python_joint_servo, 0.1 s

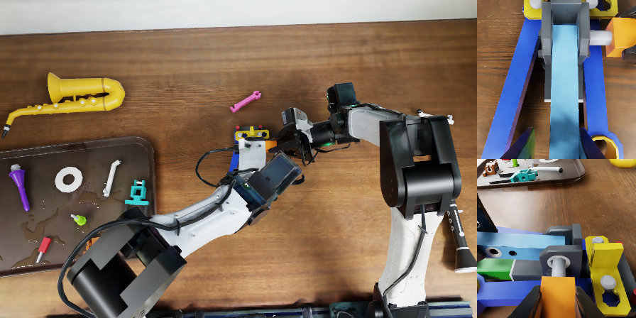R joints 4 130 75 -28 -71 -77, 382 -59 50, -3 95 -32, 100 1 -6, 22. L joints -50 104 58 -20 -25 -45, 308 -3 56, 56 -1 -83, 2 -100 2, 28. Camera 27 35 890, 36 -1 -93, -4 -100 0
right.servo_j([0.078, 2.262, 1.305, -0.490, -1.243, -1.338])
right.gripper.move(0.022)
left.servo_j([-0.868, 1.811, 1.020, -0.348, -0.436, -0.781])
left.gripper.move(0.028)

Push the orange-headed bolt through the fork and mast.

right.servo_j([0.119, 2.236, 1.290, -0.433, -1.201, -1.288])
right.gripper.move(0.009)
left.servo_j([-0.868, 1.802, 1.016, -0.336, -0.422, -0.775])
